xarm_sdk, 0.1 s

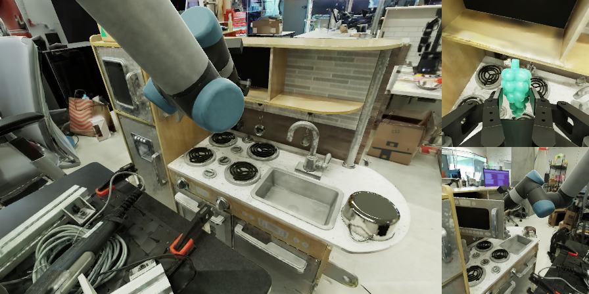R 672 37 291, 68 25 -69, 36 -93 2, 36. Camera 163 -341 514, 64 55 -54, 62 -78 -5
arm.set_servo_cartesian([671.6, 37.2, 290.8, 178.4, -46.0, 22.3])
arm.set_gripper_position(364)

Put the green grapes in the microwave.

arm.set_servo_cartesian([723.8, 53.9, 319.9, 179.9, -58.0, 11.9])
arm.set_gripper_position(2)
